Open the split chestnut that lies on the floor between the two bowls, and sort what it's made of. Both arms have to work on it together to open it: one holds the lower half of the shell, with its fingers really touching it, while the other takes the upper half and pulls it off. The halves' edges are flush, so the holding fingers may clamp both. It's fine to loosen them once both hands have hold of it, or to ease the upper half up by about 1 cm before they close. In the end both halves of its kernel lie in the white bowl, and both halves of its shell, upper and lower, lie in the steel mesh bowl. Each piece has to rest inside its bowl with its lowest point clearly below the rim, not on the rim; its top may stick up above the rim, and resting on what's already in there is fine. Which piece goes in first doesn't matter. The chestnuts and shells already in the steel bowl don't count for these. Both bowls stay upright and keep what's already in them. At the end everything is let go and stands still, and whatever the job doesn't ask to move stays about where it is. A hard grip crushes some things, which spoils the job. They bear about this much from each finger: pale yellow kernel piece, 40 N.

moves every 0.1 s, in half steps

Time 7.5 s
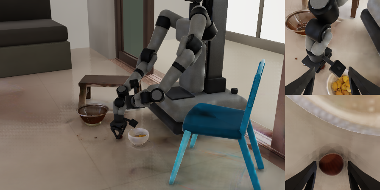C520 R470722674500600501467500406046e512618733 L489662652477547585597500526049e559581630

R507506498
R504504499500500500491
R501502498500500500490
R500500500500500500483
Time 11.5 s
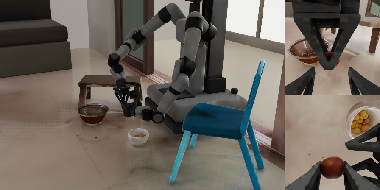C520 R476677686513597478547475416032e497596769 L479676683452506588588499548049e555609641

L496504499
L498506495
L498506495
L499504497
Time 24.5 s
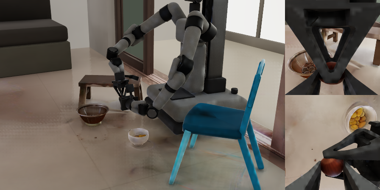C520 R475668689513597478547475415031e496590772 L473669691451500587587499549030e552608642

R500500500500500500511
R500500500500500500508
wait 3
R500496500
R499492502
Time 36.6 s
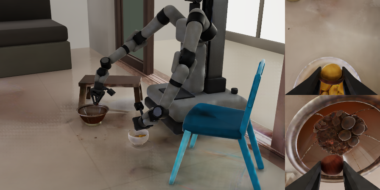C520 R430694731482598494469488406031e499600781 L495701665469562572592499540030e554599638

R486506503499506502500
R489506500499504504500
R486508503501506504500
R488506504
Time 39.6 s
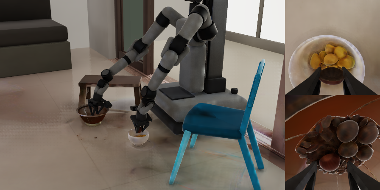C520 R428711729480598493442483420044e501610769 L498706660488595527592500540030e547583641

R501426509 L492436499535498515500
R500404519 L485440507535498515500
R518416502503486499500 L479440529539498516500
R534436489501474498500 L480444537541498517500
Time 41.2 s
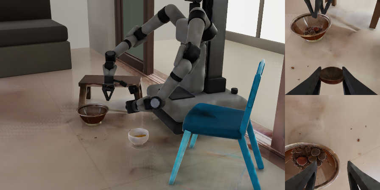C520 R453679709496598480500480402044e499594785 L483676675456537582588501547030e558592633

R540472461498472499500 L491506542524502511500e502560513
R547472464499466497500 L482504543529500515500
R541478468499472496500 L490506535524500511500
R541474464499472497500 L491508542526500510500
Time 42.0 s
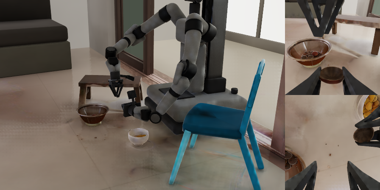C520 R467669696508597477535475410044e497591779 L476678686451505587587499549030e556613642

R541476470499472497500 L492498510511500506500
R532490476501480498500 L498496512505500504500
R530500477501484498500 L501496509
R522506487501488498500 L499494502
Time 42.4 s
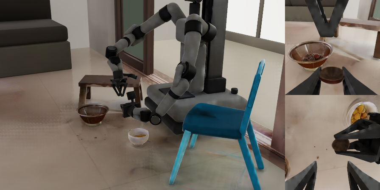C520 R472666691512596476545474415044e496591775 L475678687450501586586498550030e556616644

R515512493502494501500 L501494503
R510516495 L501494503
R513518494 L501496503
R513514494 L501498503
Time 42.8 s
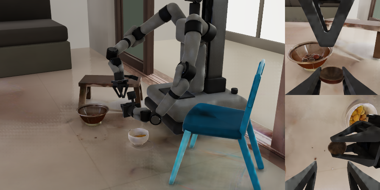C520 R474668689512597477547474416044e496592773 L475678687450501587587499550030e556616644

R510514497
R509516499
R510518497
R510516497
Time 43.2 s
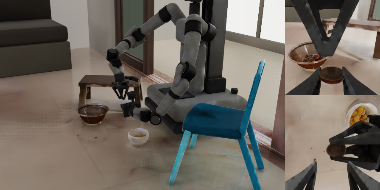C520 R474670688512597477547475415044e496594772 L475677687450501587587499550030e556616644

R509510499
R508506501
R508506503
R508506503
R508506503
R508504503
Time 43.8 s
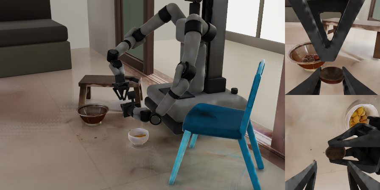C520 R475671687512597478547475415044e496594772 L475677687450501587587499550030e556616644

R504502501
hold
hold
R503506497
R507514492
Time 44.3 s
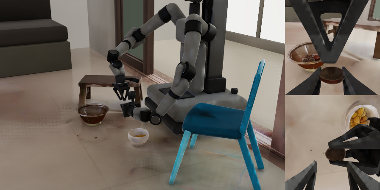C520 R475671687512597478547475416044e496594772 L475677687450501587587499550030e556616644

R510518489
R510520491
R505516493
R501514496
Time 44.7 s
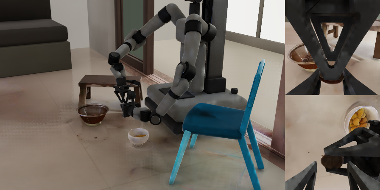C520 R477675686512597478548475416044e497597770 L475677687450501587587499550030e556616644

R501512496
R501512496
R501510496
R499506497
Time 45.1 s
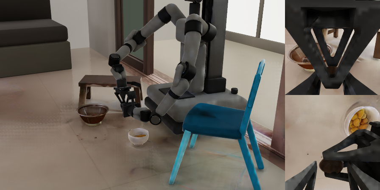C520 R477677685512597478548475416044e497598769 L475677687450501587587499550030e556616644

R498504499498500499495
R498502499498500499495
R498500499501500498492
R497500501500500500492
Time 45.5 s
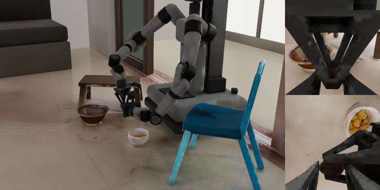C520 R477678685513597478548475416035e497598769 L475677687450501587587499550030e556616644

R498498499500500500492
R497498501500500500492
R498498499500500500492
R497500501500500500495
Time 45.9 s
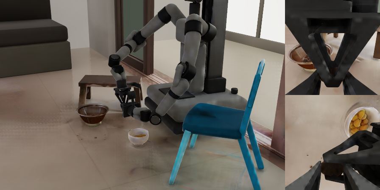C520 R477678685513597478548475416032e497598769 L475677687450501587587499550030e556616644

R500498500500500500495
R500498500500500500506 L500500500500500500519
L500500500500500500519
L500500500500502500513
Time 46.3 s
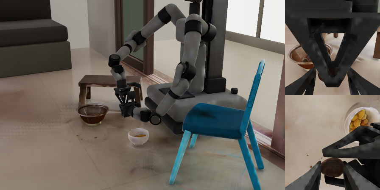C520 R477678685513597478548475416032e497598769 L475677687450501587587499550046e556616644

hold
hold
hold
hold
R497490501
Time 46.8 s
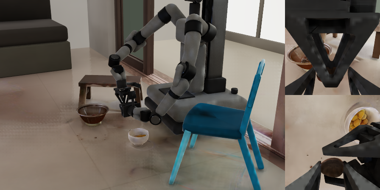C520 R477678685513597478548474416032e497598769 L476677688451501587587499549048e556615644

R497482503
R486476514501502503500 L510496484491502495500
R478474526503504503500 L520490469482506491500
R462496541504510506500 L519484454478506490500
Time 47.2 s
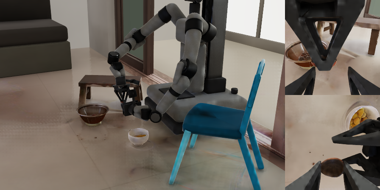C520 R475673688512597478546475415032e497596771 L478676685454508589589499546048e557611640

R452516551505512508500 L515486448477504492500
R446528555507514511500 L517488459480506491500
R467522537504510506500 L511494476488504493500
R466522536504510506500 L502494488494500498500
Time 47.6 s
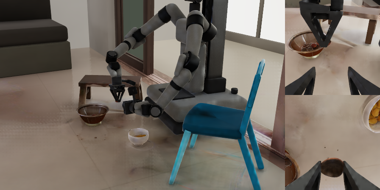C520 R467676695505598481542480411032e497595775 L480673678457519588590500543048e558602635

R456526544504512508500 L503500497
R445532557505516510500 L506504500497500497500
R461528548506512506500 L503504497
R463526542504510506500 L501502496
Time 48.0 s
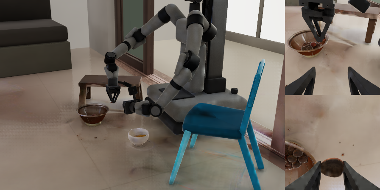C520 R459681704499599484536485408032e498596778 L481673678458520588590500543048e558601635

R455526543504512508500
R449530552505514510500
R465526545506510506500
R463526542506510506500
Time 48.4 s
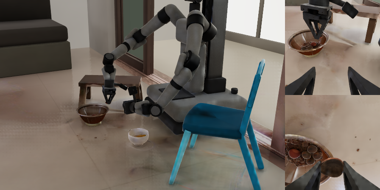C520 R451685711493599487530489405032e498597779 L481674678458521588590499543048e558601635

R455526543505512508500e504518506
R449530552505514510500e504520506
R471526538504510506500
R478524532503508503500
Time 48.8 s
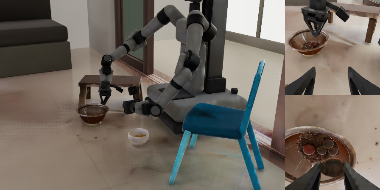C520 R443690720486599491523494403032e499599780 L481674678457521588590499544048e558601634

R473520528502508505500
R468518529502508505500
R481516517502506505500
R487512512
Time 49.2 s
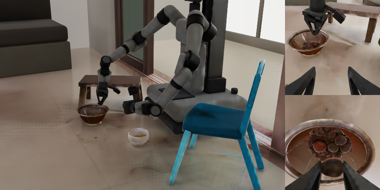C520 R437693726483598493518497402032e499600779 L481674678458521588590499544048e558601634

R488510510
R488508510501502503500
R492508505
R497506501500502500500
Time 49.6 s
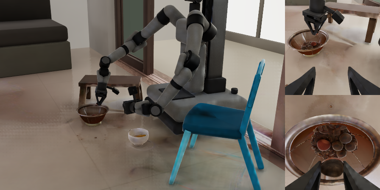C520 R435694728481598494517498401032e499601778 L481674678458521588590499544048e558601634

R496506505500502500500
R494506506501502503500
R491508507
R496508505
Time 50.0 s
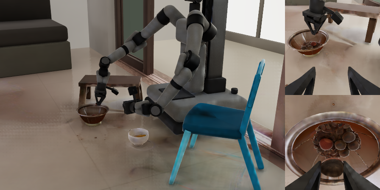C520 R434694729480598495516498401032e499601778 L481674678458521588590499544048e558601634

R499504502
R501502498
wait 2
R497532497
R495562496
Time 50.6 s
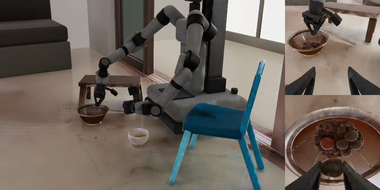C520 R432698730479598495515499401032e499602775 L481674678458521588590499544048e558601634

R504556495
R509550488
R495546490
R496536492
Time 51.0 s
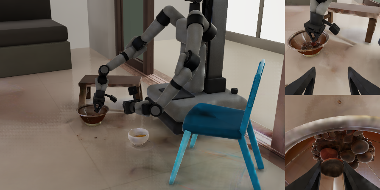C520 R431708730479598496515499401032e499607766 L481674678458521588590499544048e558601634

R511526487
R509512486499500497514
R501502496500502500514
R499500502500500500510
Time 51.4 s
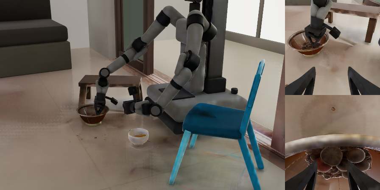C520 R432710728480598495515498401044e499608762 L481674678458521588590499544048e558601634

hold
hold
hold
hold
R501480503
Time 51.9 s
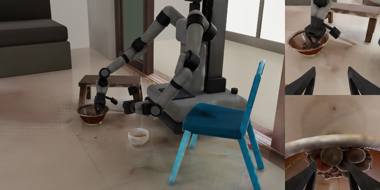C520 R432710728480598495515498401044e499608762 L481674678458521588590499544048e558601634

R504460501
R499424508
R496402518
R493408519
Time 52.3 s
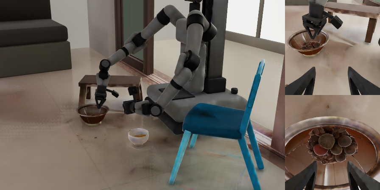C520 R434695727481598493515496401044e498601775 L481674678458521588590499544048e558601634

R491426518
R498464510
R504490506
R507504505
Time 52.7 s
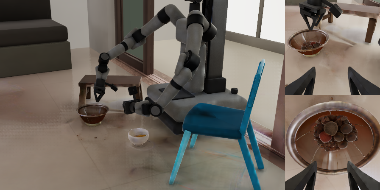C520 R433688728479598494515497401044e498596780 L481674678458521588590499544048e558601634

R506504502
R506504502
R506504502
R504504501
hold
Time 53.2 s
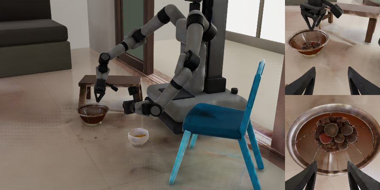C520 R433688729480598494515497401044e498596780 L481674678458521588590499544048e558601634

hold
hold
hold
hold
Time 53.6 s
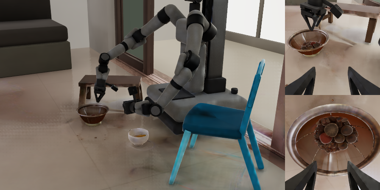C520 R433688729480598494515497401044e498596780 L481674678458521588590499544048e558601634

hold
hold
hold
hold
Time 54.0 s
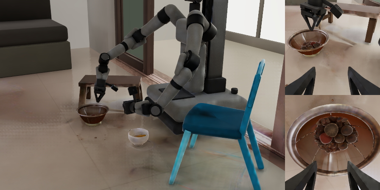C520 R433688729480598494515497401044e498596780 L481674678458521588590499544048e558601634

hold
hold
hold
hold
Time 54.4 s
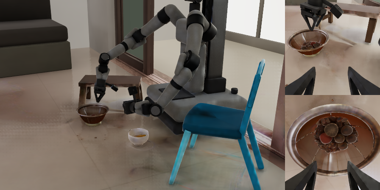C520 R433688729480598494515497401044e498596780 L481674678458521588590499544048e558601634

done
